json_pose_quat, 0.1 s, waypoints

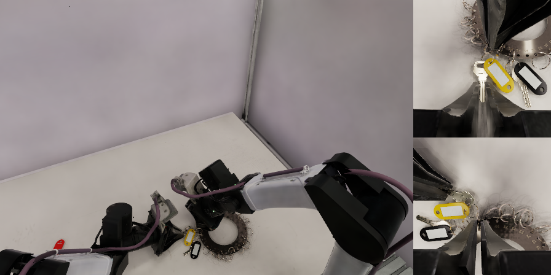R 336 -160 29, 45 42 -79, 60 -79 -8, 6. L 342 -101 21, 9 -94 -34, -99 -10 3, 6. Camera -33 0 714, 67 -33 -66, -44 -90 0
{"right": {"position": [0.336, -0.160, 0.029], "rotation": [0.140, -0.900, -0.288, -0.295], "gripper": 0.006}, "left": {"position": [0.342, -0.101, 0.021], "rotation": [0.394, 0.614, -0.541, 0.418], "gripper": 0.006}}

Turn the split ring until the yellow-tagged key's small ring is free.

{"right": {"position": [0.350, -0.158, 0.043], "rotation": [0.140, -0.836, -0.256, -0.465], "gripper": 0.001}, "left": {"position": [0.342, -0.098, 0.025], "rotation": [0.392, 0.613, -0.540, 0.424], "gripper": 0.000}}
